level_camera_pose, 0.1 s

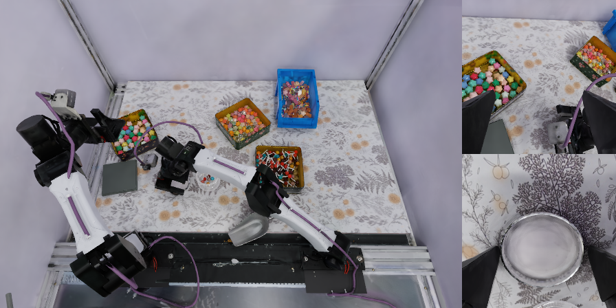R -216 942 429, -50 87 5, 10 0 99, 98. L -367 636 480, 30 22 93, 93 -26 -24, 98. Camera 960, -1 87 50, 100 2 0
R446736357450587505510500599098 L408659370530522593593474476098

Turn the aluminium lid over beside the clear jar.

R446737357451587504510501599098
